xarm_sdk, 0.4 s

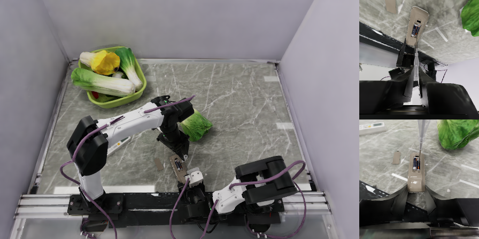R 91 -33 18, 87 37 -32, 39 -92 0, 49. L 147 -19 147, -21 -20 -96, 67 -74 1, 14. Camera -191 19 969, 51 -3 -86, -1 -100 3
right.set_servo_cartesian([91.5, -33.0, 18.1, 179.7, -71.4, 23.2])
right.set_gripper_position(484)
left.set_servo_cartesian([147.1, -18.6, 146.7, 179.5, 16.9, 42.0])
left.set_gripper_position(138)

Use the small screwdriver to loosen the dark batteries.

right.set_servo_cartesian([91.3, -32.8, 18.2, 179.7, -71.3, 23.2])
right.set_gripper_position(377)
left.set_servo_cartesian([146.3, -17.8, 137.8, 180.5, 17.0, 42.5])
left.set_gripper_position(0)
